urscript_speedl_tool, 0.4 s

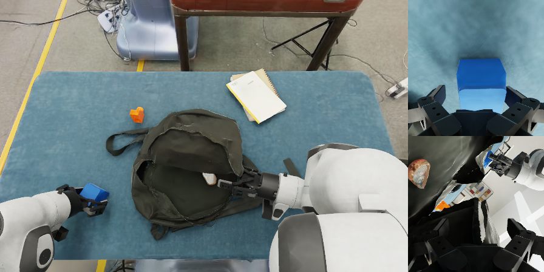R 51 719 182, -96 8 26, -23 -72 -65, 85. L -366 820 138, 19 92 34, -89 2 45, 85. Camera 861, -1 92 39, 100 1 0

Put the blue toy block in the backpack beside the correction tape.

speedl(in_tool([0.000, 0.000, 0.000, 0.00, 0.00, 0.00]), a=5) # right
rq_move(0) # right
speedl(in_tool([0.002, 0.000, 0.010, 0.00, 0.01, 0.00]), a=5) # left
rq_move(0) # left
